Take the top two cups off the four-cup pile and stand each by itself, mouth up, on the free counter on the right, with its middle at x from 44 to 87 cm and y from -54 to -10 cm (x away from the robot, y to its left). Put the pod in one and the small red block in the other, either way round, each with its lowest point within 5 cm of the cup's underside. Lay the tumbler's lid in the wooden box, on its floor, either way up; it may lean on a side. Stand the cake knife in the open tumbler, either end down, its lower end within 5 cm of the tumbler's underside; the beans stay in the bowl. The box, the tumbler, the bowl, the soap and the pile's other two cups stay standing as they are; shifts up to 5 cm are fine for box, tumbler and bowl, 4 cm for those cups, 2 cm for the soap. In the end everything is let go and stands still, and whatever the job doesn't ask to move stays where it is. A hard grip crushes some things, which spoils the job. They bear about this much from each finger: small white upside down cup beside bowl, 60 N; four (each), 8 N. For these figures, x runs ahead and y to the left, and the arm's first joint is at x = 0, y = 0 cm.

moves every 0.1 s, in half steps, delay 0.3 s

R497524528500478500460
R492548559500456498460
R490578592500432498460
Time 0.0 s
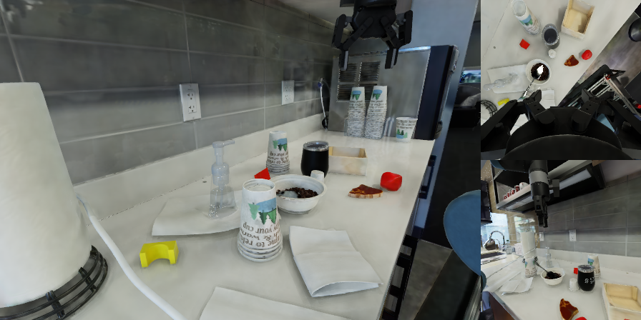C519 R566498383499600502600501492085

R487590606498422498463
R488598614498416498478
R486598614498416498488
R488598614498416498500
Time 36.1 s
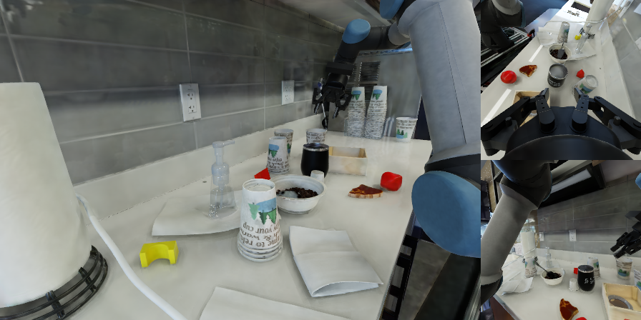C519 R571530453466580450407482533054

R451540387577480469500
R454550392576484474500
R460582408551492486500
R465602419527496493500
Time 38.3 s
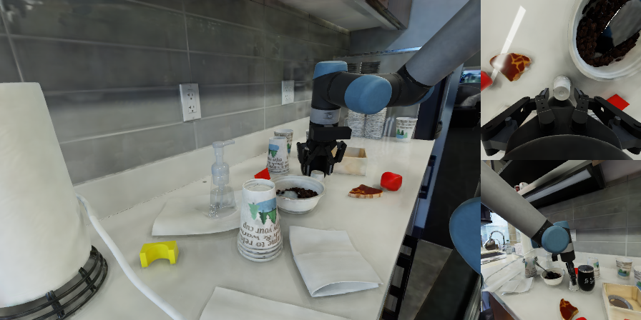C519 R555568415501599516400500505054

R500498500500500500463
R500498500500500500465
R500498500500500500480
R500498500500500500487
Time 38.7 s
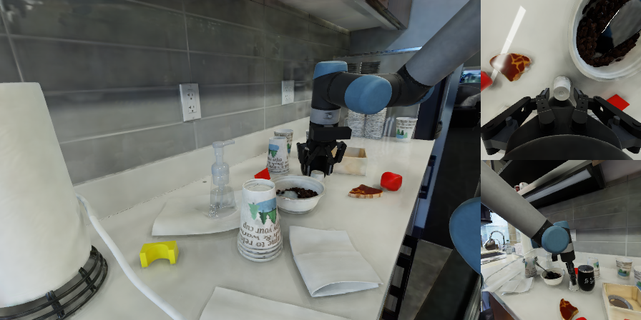C519 R555568414501599516400500505033

R500498500500500500487
R497474488500500500487
R495448476
R519430474500496500490
R544430481500494500490
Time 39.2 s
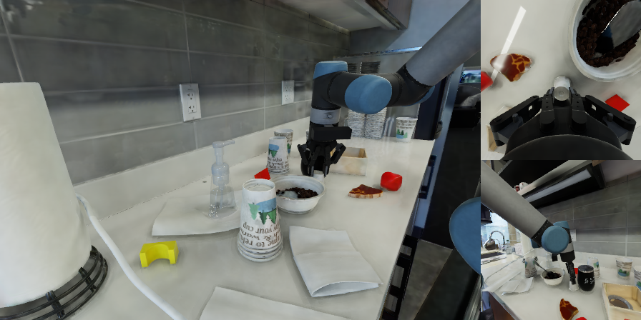C519 R555568414501599515400500505030

R585428507500490500490
R608428528500488500490
R614430566500484500490
R602434587500484500490
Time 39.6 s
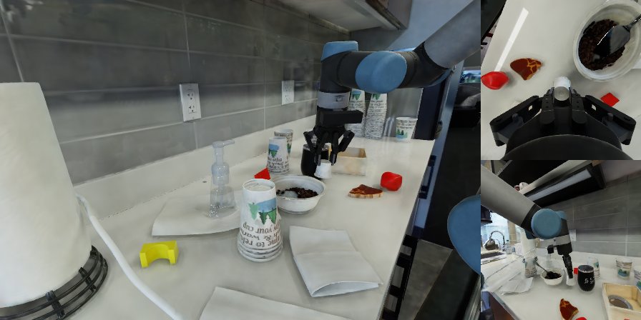C519 R562555410500599515400500501030

R583442614498484500490
R572450625498486500490
R551458639498486500490
R542464642500486500490
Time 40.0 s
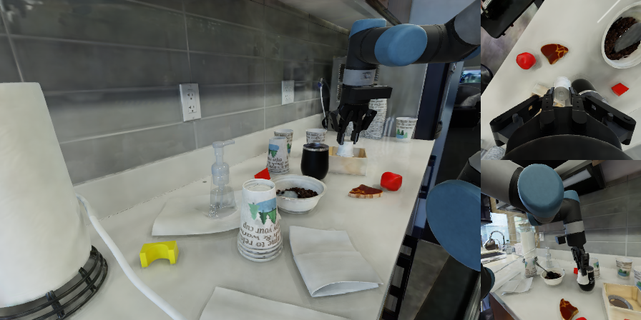C519 R582542427499599514401500490030

R524472646500484500490
R516478649500484500490
R496486651500484500490
R486494650500486500490
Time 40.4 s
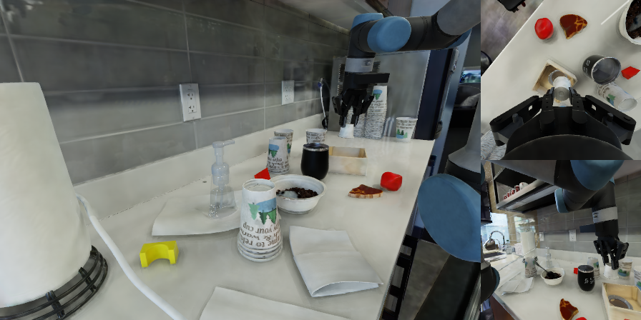C519 R589535454498599513402500480030

R461504643500486500490
R447512637500486500490
R439516607500488500490
R444518581500490500490
